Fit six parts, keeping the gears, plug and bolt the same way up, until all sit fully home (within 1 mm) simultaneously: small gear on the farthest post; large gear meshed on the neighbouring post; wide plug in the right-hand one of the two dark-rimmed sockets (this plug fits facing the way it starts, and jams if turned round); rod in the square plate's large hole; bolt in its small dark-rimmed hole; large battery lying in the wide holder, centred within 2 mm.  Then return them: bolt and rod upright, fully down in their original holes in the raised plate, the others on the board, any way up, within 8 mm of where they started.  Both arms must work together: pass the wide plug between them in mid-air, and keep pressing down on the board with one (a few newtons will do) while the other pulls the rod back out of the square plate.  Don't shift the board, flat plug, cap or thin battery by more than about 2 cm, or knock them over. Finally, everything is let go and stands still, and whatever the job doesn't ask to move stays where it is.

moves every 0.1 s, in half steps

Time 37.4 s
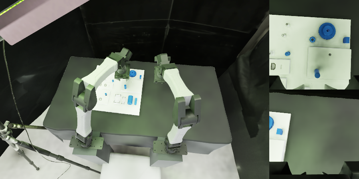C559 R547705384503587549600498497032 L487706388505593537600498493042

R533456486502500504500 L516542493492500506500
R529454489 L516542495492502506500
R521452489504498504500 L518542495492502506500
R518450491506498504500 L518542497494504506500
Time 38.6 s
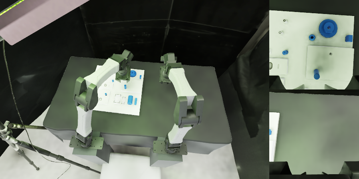C559 R555705383505589546600497493032 L488710388503594535600499494042

R500452496508496504500 L516530501496504504500
R500454498508496504500 L514526499
R500466498508498504500 L510512501
R500482498 L504498504
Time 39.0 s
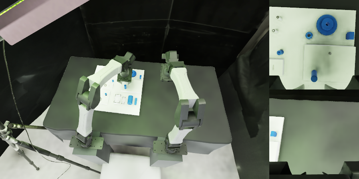C559 R555698384503586551600499495032 L490714387502595532600500492042

R500500496 L500494504
R500510496 L498494504
R500510498 L500494504
R500510498 L500496502
R500510498 L500496502
R502510498 L500496502
R500510500 L500496502
R500510500 L500496502
R500510498 L500496502
R500510498 L500496502
R500508498 L500496502
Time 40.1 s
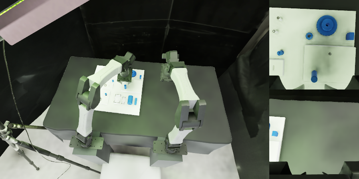C559 R555698383503586550600500495032 L490714387502594533600501492042

R500508500 L500496502
R500504502 L500496502
R500504502 L500496502
R500504502
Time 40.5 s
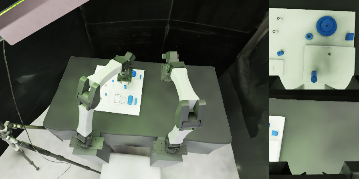C559 R555699383503587550600500495032 L490714387502594533600501492042

R500504502
hold
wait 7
L498518502
L496536504502498500500
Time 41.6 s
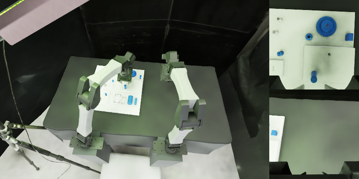C559 R555699383503587550600500495032 L490714388503594534600500492042

L498538502
L496550496
L494546496
L494546498
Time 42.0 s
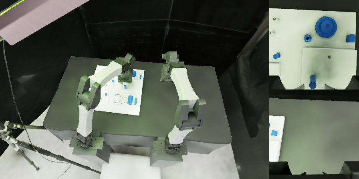C559 R555699383503587550600500495032 L491718389503594535600499492042

L492542496
L492542494
L492542492
L490546491
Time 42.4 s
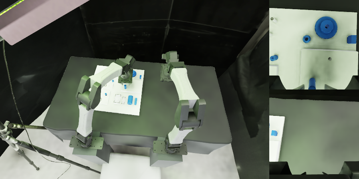C559 R555699383503587550600500495032 L491720389504593536600499492042

L490546491494498502500
L490546491494498502500
L490542491494498504500
L490536491494500504500
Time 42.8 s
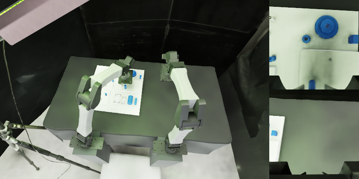C559 R555699383503587550600500495032 L491722390504593537600498492042

L490534491494500504500
L487534489492498504500
L487534487492498504500
L487534485490498504500
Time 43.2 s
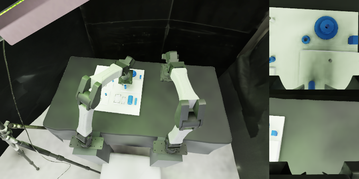C559 R555699383503587550600500495032 L491723389504593537600498492042

L487530487492500504500
L492522492494500504500
L494512496
L496502500
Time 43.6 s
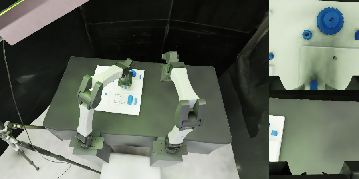C559 R555699383503587550600500495032 L490727388503594534600500492042

hold
hold
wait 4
L500498500500500500460
L500498500500500500460
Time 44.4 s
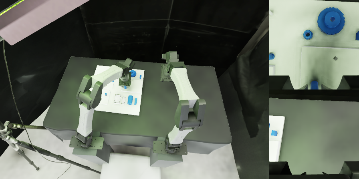C559 R555699383503587550600500495032 L490727388502594534600500493021

L500498500500500500473
L500498500500500500488
L502498500500500498488
L502498502500500498488
L502498500
L502498500
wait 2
L500488500
L498478500
L500470500
L500460500
L500450500
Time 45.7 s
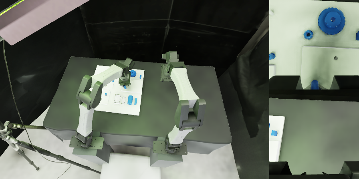C559 R555699383503587550600500495032 L489726388502594533600500493013

L500444500
L490428495
L481414489
L457416476500502500490
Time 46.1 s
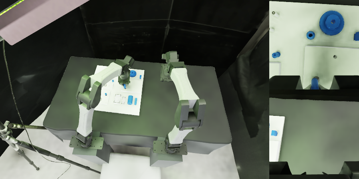C559 R555699383503587550600500495032 L488721388501595532600501494013

L436422463
L432434457500504500490
L423458446494506500490
L425478444490506502490
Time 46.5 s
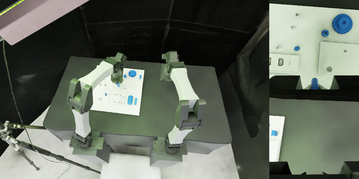C559 R555699383503587550600500495032 L477713384500594534600501496013

L423488438488508503490
L423488440490508501490
L423484442494508498490
L427482446496508498490
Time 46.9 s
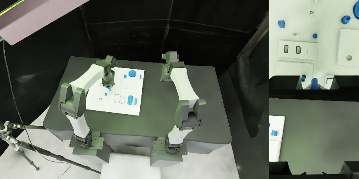C559 R555699383503587550600500495032 L463713376498596529600503497013

L429488447496510498490
L433494451496510498490
L456496462496510498490
L464502470498510498490
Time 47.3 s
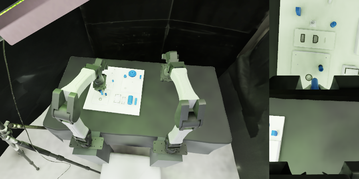C559 R555699383503587550600500495032 L452714370497597526600503497013

L473508475500510496490
L471510475500510496490
L481512487504508496490
L498512502508508496490
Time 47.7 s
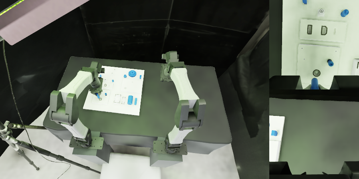C559 R555699383503587550600500495032 L446718365497598521600504496013

L508512508510508496490
L510508509510508494490
L510506509508506494490
L510506509508506496490
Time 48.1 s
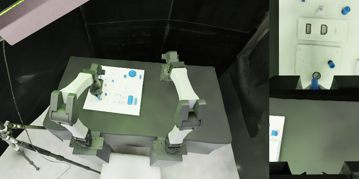C559 R555699383503587550600500495032 L446721365498597522600503494013

L508508510508506496490
L506510506506506496490
L506506506506504496490
L508500506504504496490
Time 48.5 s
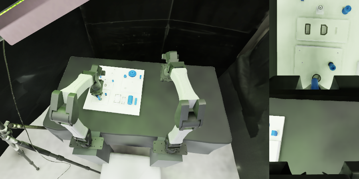C559 R555699383503587550600500495032 L446723365498597523600503494013

L508496508504504496490
L508494506504504496490
L506494506504504496490
L506494506504504496490
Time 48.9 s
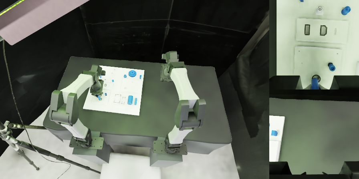C559 R555699383503587550600500495032 L446723366499597524600503494013

L506496504
L504496502
L502496502
L500496500
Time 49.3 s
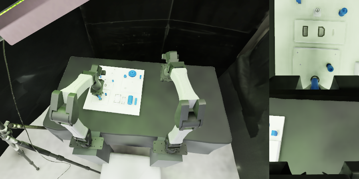C559 R555699383503587550600500495032 L447723366501597525600501492013

L500496500
hold
hold
hold
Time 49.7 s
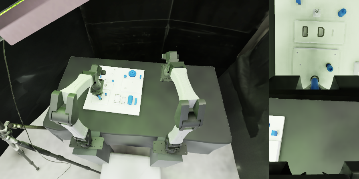C559 R555699383503587550600500495032 L447723366501597525600501492013

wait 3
L500506496496500502490
L500512496494500502490
L498518494492500502490
L498524492490500502490
L498524494490500502490
L498524492490500502490
L498522494490500502490
L498522494490500502490
L500522494490500502490
L498520494490500502490
L500514498494486502490
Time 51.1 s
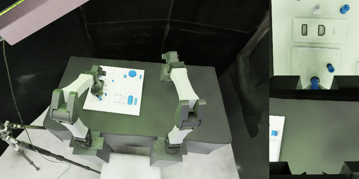C559 R555699383503587550600500495032 L447725366500597522600501492013

L502504502500472502490
L502504504502458504490
L502504504500452504490
L502504506500476504490
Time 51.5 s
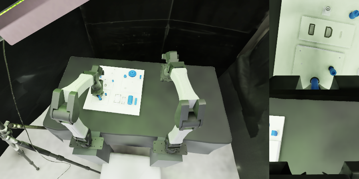C559 R555699383503587550600500495032 L447725366497597522600501507013

L500502506500502502490
L500500506500524500490
L502498504502536500490
L506498504502546498490
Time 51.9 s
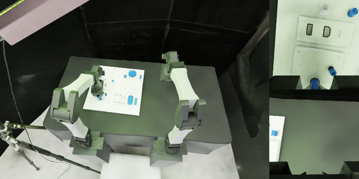C559 R555699383503587550600500495032 L447726366499598522600502499013

L504498504502550496490
L504498504502550496490
L504498504502550496490
L504500502506538496490
